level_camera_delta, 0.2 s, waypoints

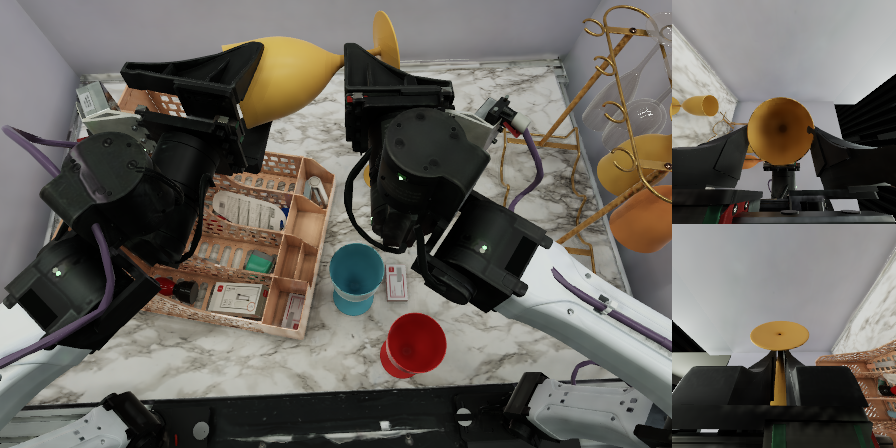R 23 348 339, 0 1 100, 2 100 -1, 10. L -89 351 310, 22 1 98, 1 -100 1, 87. Camera 797, -1 92 40, 100 1 0

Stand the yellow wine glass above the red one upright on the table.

R500501501500501500490 L500498501501500500501
